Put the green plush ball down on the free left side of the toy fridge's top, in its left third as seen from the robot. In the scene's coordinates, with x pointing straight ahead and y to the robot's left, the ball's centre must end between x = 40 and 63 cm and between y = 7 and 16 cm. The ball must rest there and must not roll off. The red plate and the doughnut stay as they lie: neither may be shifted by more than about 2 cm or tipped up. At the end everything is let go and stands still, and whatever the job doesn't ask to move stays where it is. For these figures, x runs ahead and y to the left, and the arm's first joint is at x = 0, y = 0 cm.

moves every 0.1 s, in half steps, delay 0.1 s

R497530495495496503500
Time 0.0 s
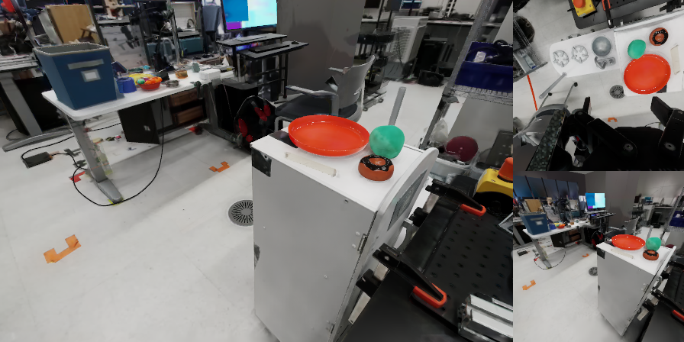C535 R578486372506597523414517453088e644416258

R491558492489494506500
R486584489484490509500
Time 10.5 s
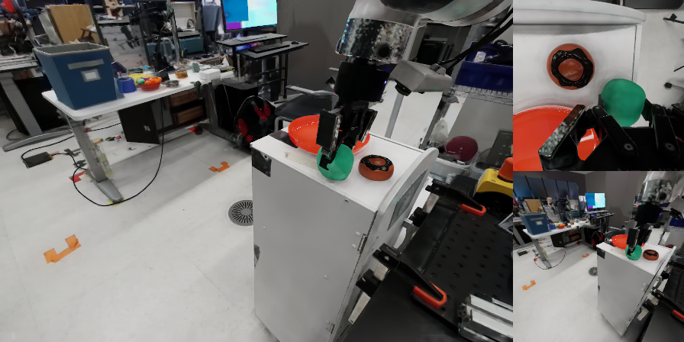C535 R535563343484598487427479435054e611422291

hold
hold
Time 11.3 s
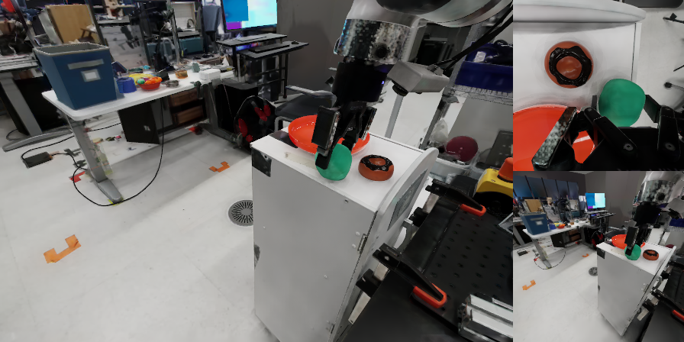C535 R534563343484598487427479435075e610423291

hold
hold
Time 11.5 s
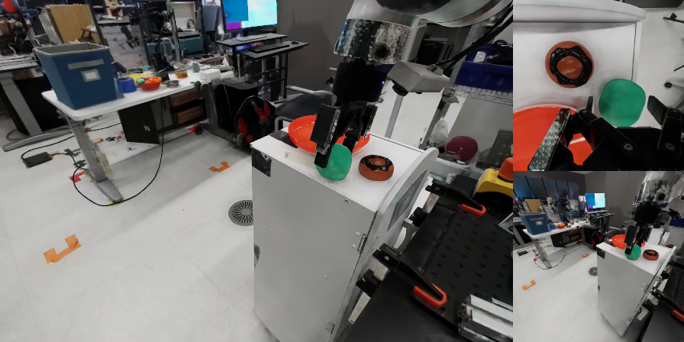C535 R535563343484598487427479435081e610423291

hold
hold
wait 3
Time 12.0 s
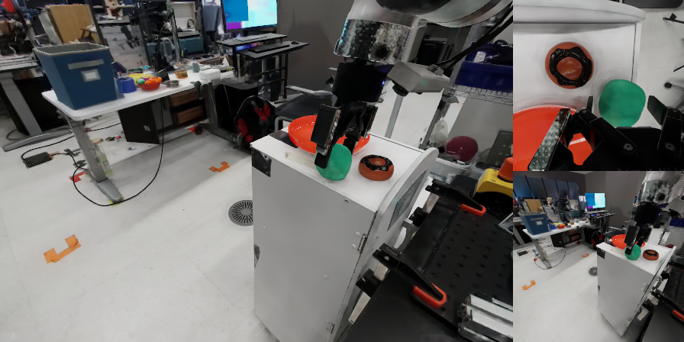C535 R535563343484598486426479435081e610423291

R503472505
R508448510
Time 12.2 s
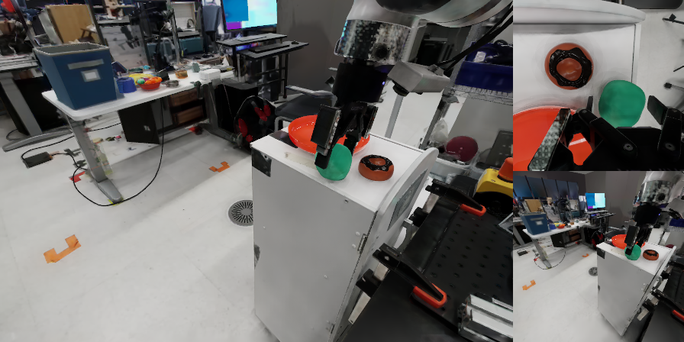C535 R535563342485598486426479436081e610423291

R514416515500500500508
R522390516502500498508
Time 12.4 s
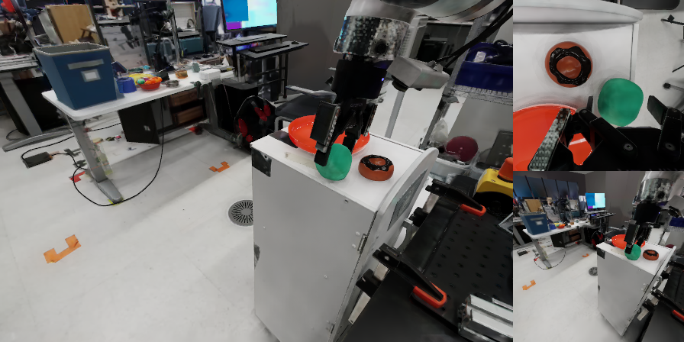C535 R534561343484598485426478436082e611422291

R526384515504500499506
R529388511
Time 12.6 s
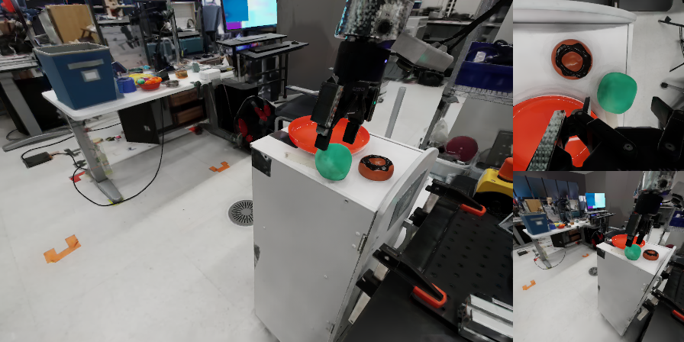C535 R535554345484597484427478435089e614421289

R526422505
R522454502503502496500
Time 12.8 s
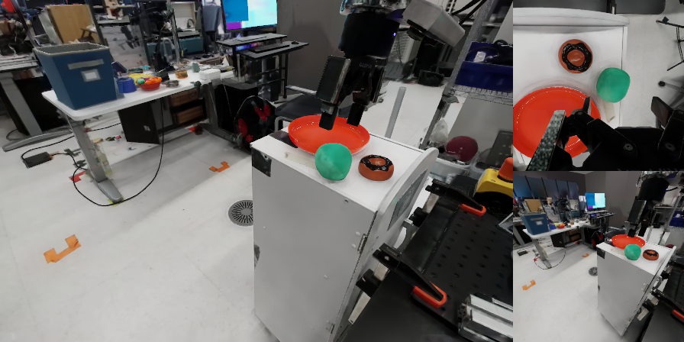C535 R536546346483597485427477435089e618419286

R518482499503504494500
R514496500503504494500
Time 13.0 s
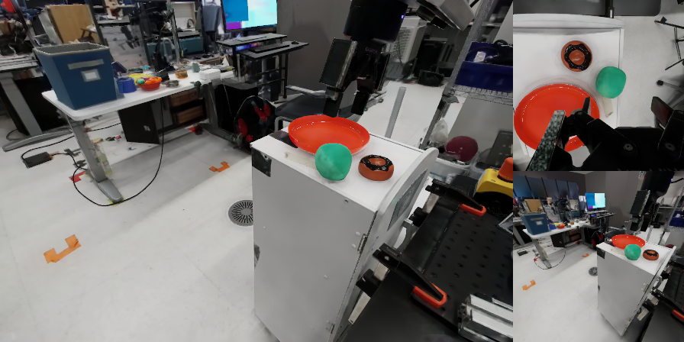C535 R536542346483597485427477435089e621418284

R514500500503502494500
R512500500503502494500
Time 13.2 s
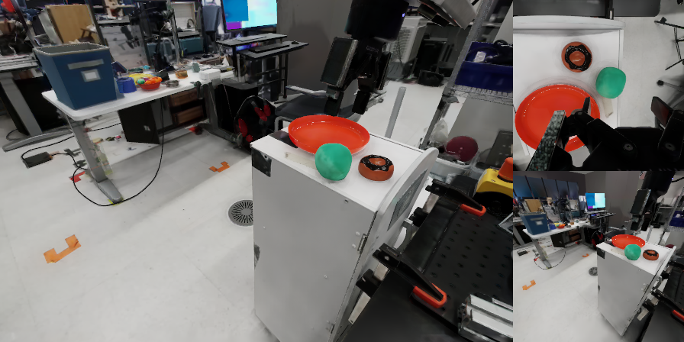C535 R536542346483597485427477436089e621418284

R510500500
R508498499
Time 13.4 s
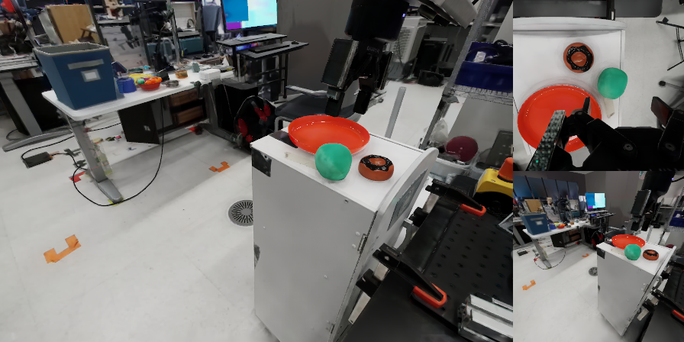C535 R537542346485598485426479436089e621418284

R506498499
R505498497
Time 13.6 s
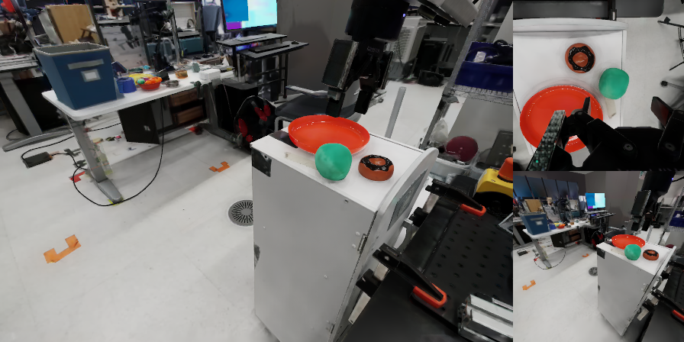C535 R538542346485598486426480436089e621418284

R503496496
R503496496
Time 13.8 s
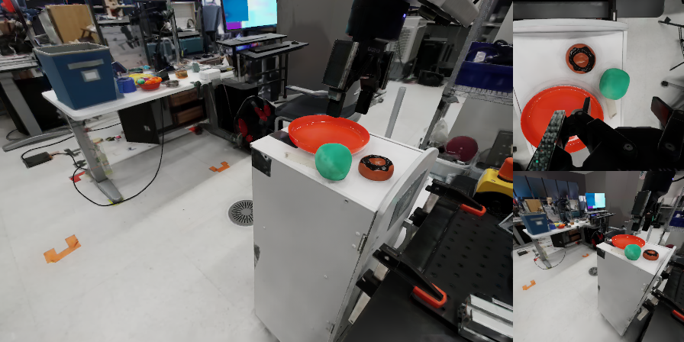C535 R538543346486598486426480436089e621418284

R500496498
hold
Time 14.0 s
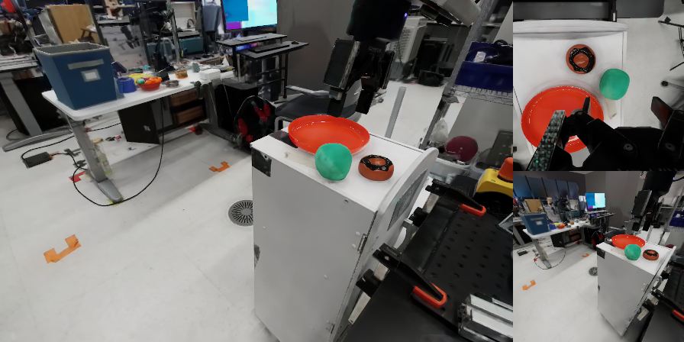C535 R538542346485598486426480436089e621418283

hold
hold
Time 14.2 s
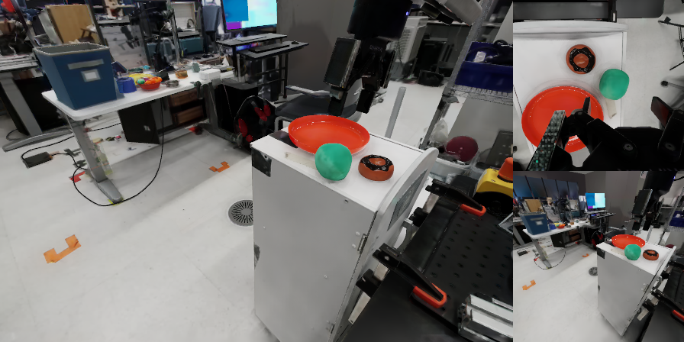C535 R538542346485598486426480436089e622418283

hold
hold
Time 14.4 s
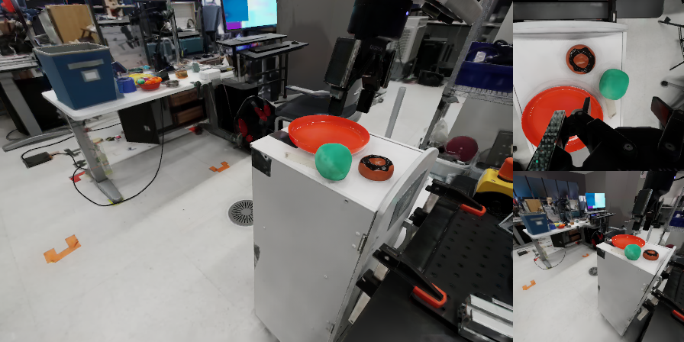C535 R538542346485598486426480436089e622418283

hold
hold
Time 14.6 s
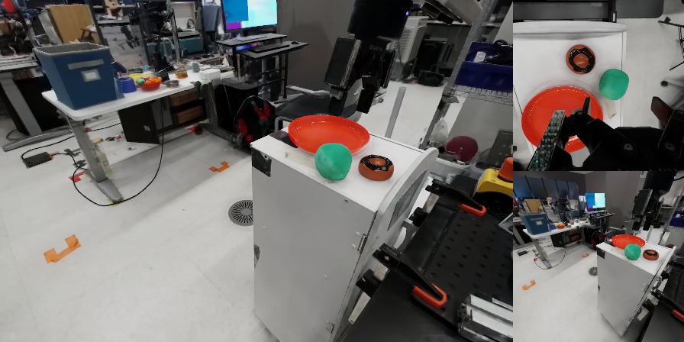C535 R538542346485598486426480436089e622418283

hold
hold
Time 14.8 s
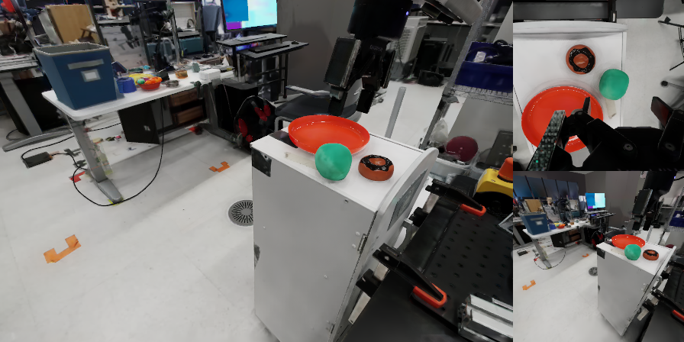C535 R538542346485598486426480436089e622418283

hold
hold
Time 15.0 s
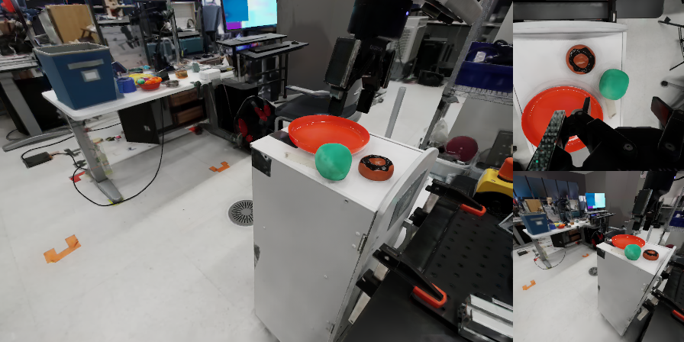C535 R538542346485598486426480436089e622418283

hold
hold
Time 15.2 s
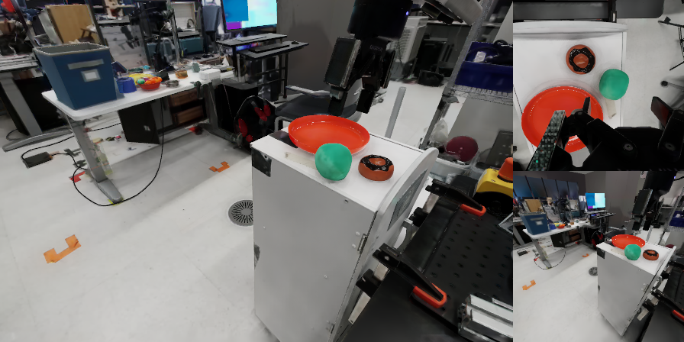C535 R538542346485598486426480436089e622418283

hold
hold
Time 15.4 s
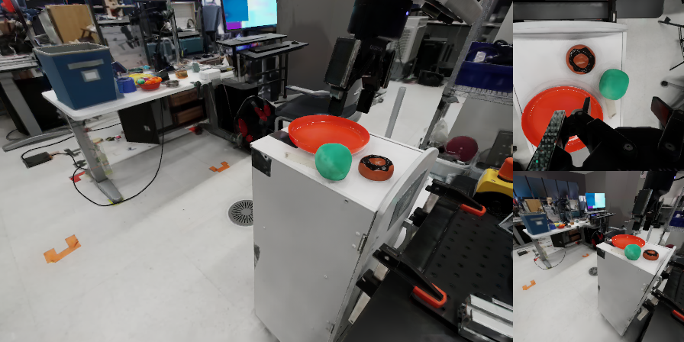C535 R538542346485598486426480436089e622418283

done
